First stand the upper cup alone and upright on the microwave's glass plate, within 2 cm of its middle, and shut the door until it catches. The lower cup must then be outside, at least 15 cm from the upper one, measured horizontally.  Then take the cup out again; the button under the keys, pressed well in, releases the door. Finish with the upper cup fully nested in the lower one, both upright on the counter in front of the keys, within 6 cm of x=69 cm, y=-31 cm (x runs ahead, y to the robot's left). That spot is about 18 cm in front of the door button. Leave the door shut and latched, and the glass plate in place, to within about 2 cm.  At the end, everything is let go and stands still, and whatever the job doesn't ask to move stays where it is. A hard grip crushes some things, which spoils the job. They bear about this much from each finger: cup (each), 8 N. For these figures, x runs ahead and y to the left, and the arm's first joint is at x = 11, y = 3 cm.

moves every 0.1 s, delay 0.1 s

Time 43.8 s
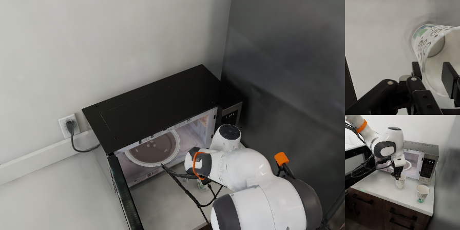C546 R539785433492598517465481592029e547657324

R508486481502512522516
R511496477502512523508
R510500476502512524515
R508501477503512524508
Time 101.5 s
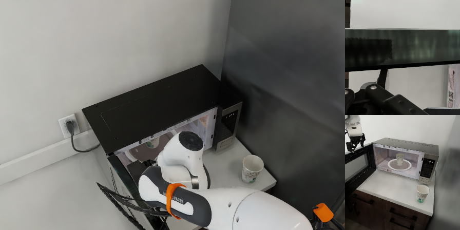C546 R476745389460591510450469581088e560647286

hold
hold
R502500501
R502500500
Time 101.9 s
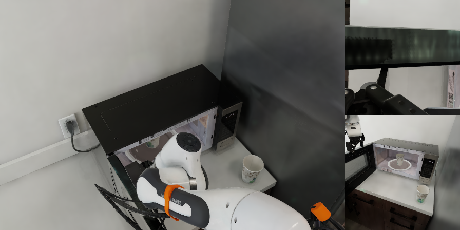C546 R475745388460591511450469581088e559647286

R502500500
R502500500
R502500500
R502500500
R502500500
R502500500
R514501509500502503500
R525502519500504507500
R534503526499505510500
R528504520499503508500
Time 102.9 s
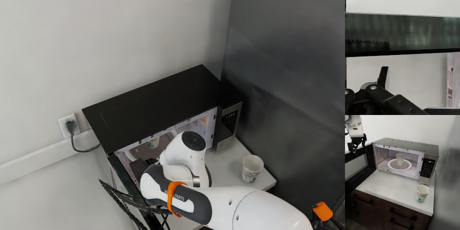C546 R478745392458590512454468583088e560647286

R528504520500503509500
R526505520499504510500
R529506523499505512500
R533509528499507515500
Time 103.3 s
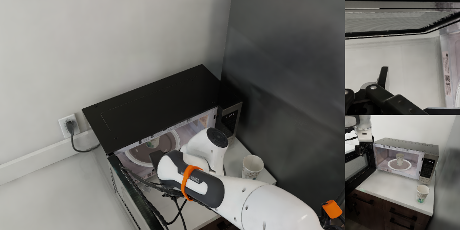C546 R488746399451586513462465586088e561647288

R533512529499509518500
R523511521499506514500
R519513519499507515500
R515513518499508518500
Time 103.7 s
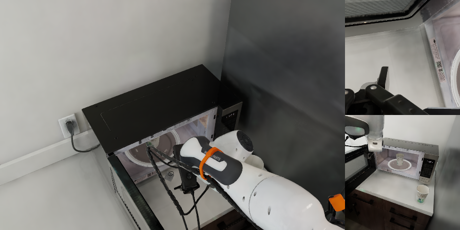C546 R499749408440578518477461589088e562647293

R516513520499509521500
R520515522498510522500
R521515524498510523500
R521514526499511523500
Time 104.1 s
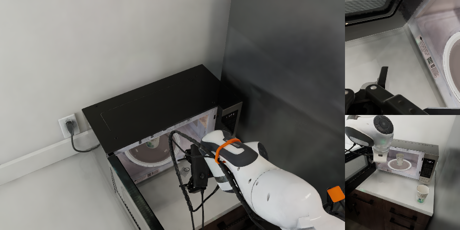C546 R505753414428565525496461592088e561648299

R520513529500511523500
R519512531500511523500
R519512533500511523500
R519512534500512523500
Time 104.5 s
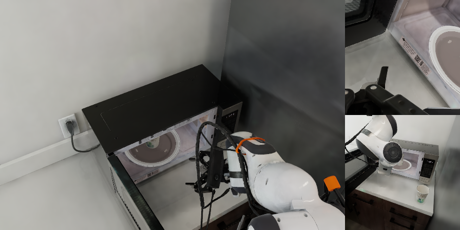C546 R513759421419546535520466592088e560650309

R518513536501512523500
R517514537501512523500
R512516540501512523500
R508517543501512522500
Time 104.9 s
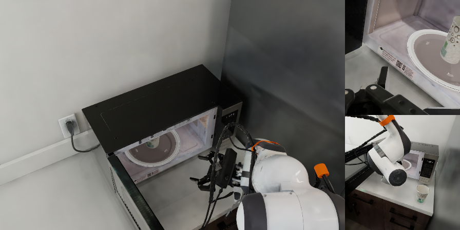C546 R519763430416528546540476588088e558655322

R499518547501512521500
R491519549501511520500
R487515542501508516500
R481514541501507514500
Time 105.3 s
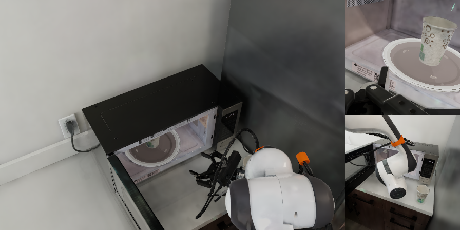C546 R519768440418514556554485583088e555662334

R478511542501507514500
R475509545501507514500
R481505534501505511500
R480506535501504510500
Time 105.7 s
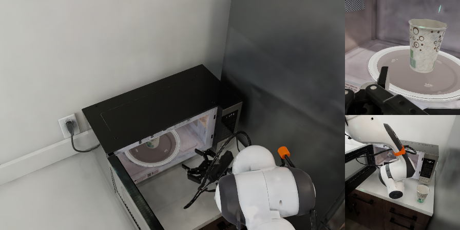C546 R512773450422505562561492579088e551669343

R479505537501505510500
R477504539501505511500
R480504532501504509500
R480504528501502506500
